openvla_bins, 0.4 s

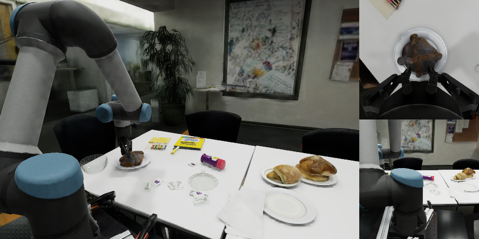R -275 175 1052, 2 96 27, 62 20 -76, 51. Camera 512, -2 -96 -28

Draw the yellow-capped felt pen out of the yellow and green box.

127 113 124 128 128 128 154
